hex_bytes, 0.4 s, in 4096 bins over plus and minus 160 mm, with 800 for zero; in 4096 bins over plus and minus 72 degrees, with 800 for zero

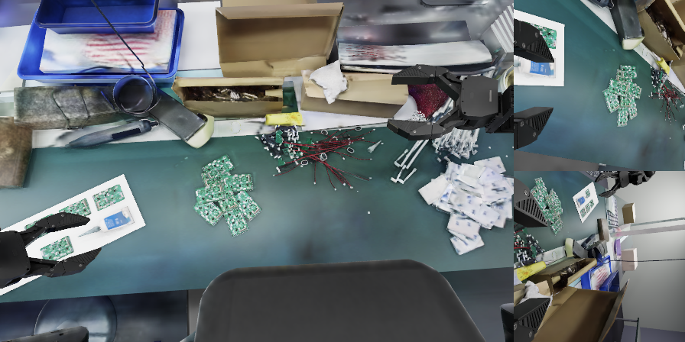R 256 553 290, -93 31 19, 21 1 98, 91. L -345 654 33, 56 77 30, 46 1 -89, 63. Camera 777, 0 97 26, 100 0 0

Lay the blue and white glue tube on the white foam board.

80080080080080080028088088872B80080080069C
